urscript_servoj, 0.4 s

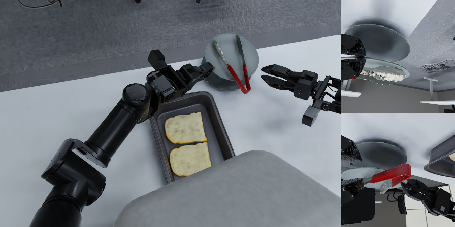R joints -30 -55 34 -50 59 -58 -19, 508 -354 108, 63 67 -40, 30 26 92, 32. L joints -43 6 -54 -55 120 23 16, 558 -177 97, 43 -77 -47, 23 -41 88, 3. Camera 148 31 873, 32 -4 -95, -14 -99 0
servoj([-0.5174, -0.9643, 0.5984, -0.8666, 1.0338, -1.0144, -0.3320]) # right
rq_move(166) # right
servoj([-0.7545, 0.1096, -0.9369, -0.9615, 2.0983, 0.3948, 0.2803]) # left
rq_move(247) # left

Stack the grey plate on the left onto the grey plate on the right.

servoj([-0.5963, -0.9037, 0.6394, -0.7576, 1.0877, -1.0475, -0.3719]) # right
rq_move(191) # right
rq_move(255) # left
